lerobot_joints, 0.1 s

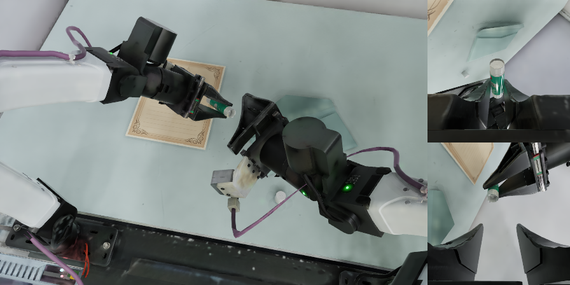R joints 60 75 27 26 11 -103, 247 -6 165, 62 70 -36, 1 45 89, 54. L joints -26 84 43 -8 24 -93, 277 54 123, 36 -64 -68, 70 -29 65, 19. Camera -126 -5 689, 49 9 -87, 18 -98 0
{"right_j1.pos": 60.4, "right_j2.pos": 75.2, "right_j3.pos": 27.2, "right_j4.pos": 26.0, "right_j5.pos": 10.8, "right_j6.pos": -102.5, "right_grip.pos": 64, "left_j1.pos": -26.1, "left_j2.pos": 83.7, "left_j3.pos": 43.4, "left_j4.pos": -8.5, "left_j5.pos": 24.4, "left_j6.pos": -92.8, "left_grip.pos": 22}

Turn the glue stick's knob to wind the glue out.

{"right_j1.pos": 52.4, "right_j2.pos": 71.0, "right_j3.pos": 32.9, "right_j4.pos": 5.1, "right_j5.pos": 3.1, "right_j6.pos": -103.8, "right_grip.pos": 64, "left_j1.pos": -22.1, "left_j2.pos": 79.7, "left_j3.pos": 41.9, "left_j4.pos": -17.2, "left_j5.pos": 22.3, "left_j6.pos": -92.0, "left_grip.pos": 0}
